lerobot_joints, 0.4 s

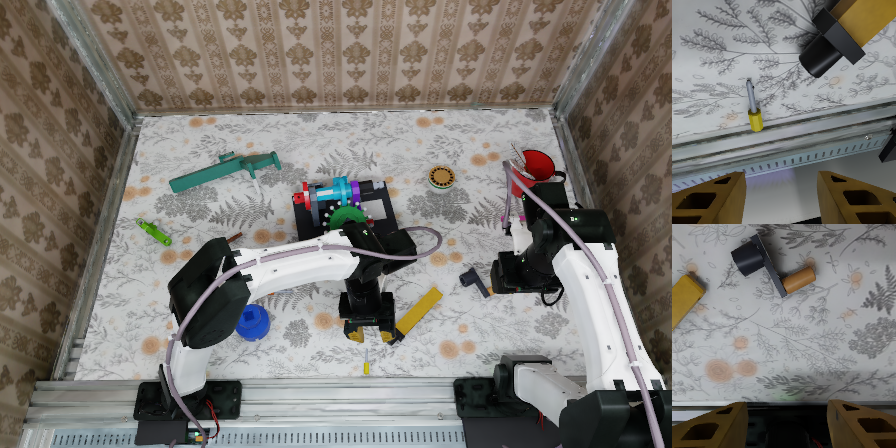R joints -2 62 60 -82 -1 -1, 166 -303 166, 9 1 -100, 1 -100 -1, 39. L joints -66 113 87 -66 25 -57, 100 -49 87, -41 -16 -90, -4 -98 19, 34. Camera -161 0 965, 50 2 -87, 0 -100 -2
{"right_j1.pos": -2.5, "right_j2.pos": 62.1, "right_j3.pos": 59.7, "right_j4.pos": -82.1, "right_j5.pos": -1.0, "right_j6.pos": -1.1, "right_grip.pos": 42, "left_j1.pos": -66.0, "left_j2.pos": 113.3, "left_j3.pos": 87.4, "left_j4.pos": -66.3, "left_j5.pos": 25.4, "left_j6.pos": -57.4, "left_grip.pos": 37}

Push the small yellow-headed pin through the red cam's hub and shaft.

{"right_j1.pos": -2.5, "right_j2.pos": 62.2, "right_j3.pos": 59.7, "right_j4.pos": -82.1, "right_j5.pos": -1.0, "right_j6.pos": -1.1, "right_grip.pos": 42, "left_j1.pos": -69.8, "left_j2.pos": 116.6, "left_j3.pos": 87.0, "left_j4.pos": -69.4, "left_j5.pos": 19.9, "left_j6.pos": -62.7, "left_grip.pos": 36}
